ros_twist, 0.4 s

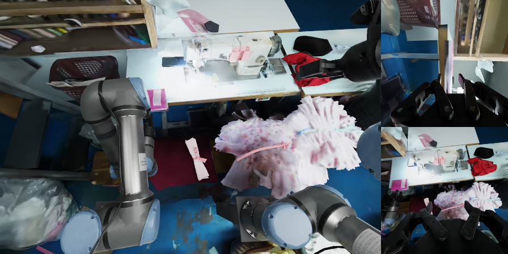R 370 -350 462, 46 1 -89, 0 -100 -1, 87. L 514 188 16, 98 2 -18, 18 1 98, 50. Camera 79 -1 810, 40 -3 -92, -3 -100 2

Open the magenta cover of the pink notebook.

right_twist: {linear: {x: 0.000, y: 0.000, z: 0.000}, angular: {x: 0.00, y: 0.00, z: 0.00}}
right_gripper: {position: 0.087}
left_twist: {linear: {x: 0.021, y: -0.001, z: 0.025}, angular: {x: -0.02, y: 0.64, z: 0.03}}
left_gripper: {position: 0.050}
